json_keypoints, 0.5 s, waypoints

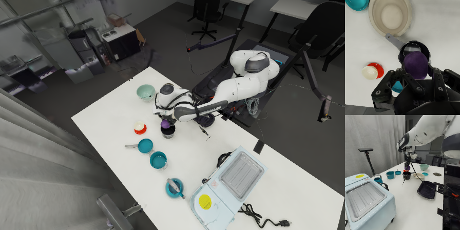R 664 -182 155, 3 -3 -100, -11 99 -3, 58. Camera 970 154 990, -39 -36 -85, -67 74 -1
{"arm": {"points": [660.6, -178.1, 274.9, 668.5, -220.2, 156.3, 660.0, -143.2, 153.7]}}

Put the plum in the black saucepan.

{"arm": {"points": [664.4, -170.4, 270.6, 667.0, -188.7, 150.6, 662.6, -151.8, 150.6]}}
